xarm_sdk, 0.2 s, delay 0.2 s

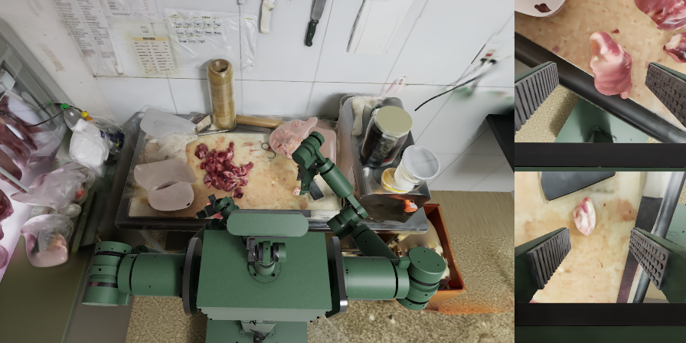R 456 -174 136, 1 1 -100, -99 -11 -1, 62. L 354 197 104, 35 20 -92, 49 -87 0, 85. Camera -181 28 1309, 52 -1 -86, 1 -100 2
right.set_servo_cartesian([456.1, -173.6, 135.9, -179.2, 0.6, -83.9])
right.set_gripper_position(615)
left.set_servo_cartesian([353.6, 197.4, 103.9, 179.9, -23.8, 29.7])
left.set_gripper_position(850)

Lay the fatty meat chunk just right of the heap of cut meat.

right.set_servo_cartesian([456.1, -173.8, 135.8, -179.3, 0.6, -83.9])
right.set_gripper_position(635)
left.set_servo_cartesian([350.9, 174.4, 95.7, 179.7, -24.2, 32.2])
